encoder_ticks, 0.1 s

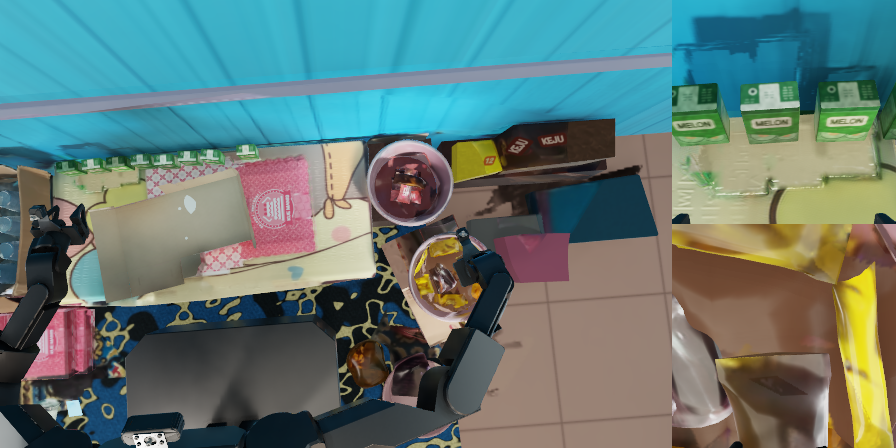R joints -31 69 38 -40 -60 51 63, 310 -672 83, -2 0 -100, 30 -95 0, 21. L joints 33 -50 -43 102 54 35 -40, 534 324 201, 82 0 -57, -1 -100 -1, 59. Camera 342 -328 1377, 9 0 -100, -8 -100 -1
1695,2833,2480,1596,1366,2632,2768,21,2426,1479,1558,3204,2667,2448,1592,59

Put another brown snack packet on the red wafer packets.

1656,2808,2473,1571,1352,2591,2825,20,2426,1479,1558,3204,2667,2448,1592,60
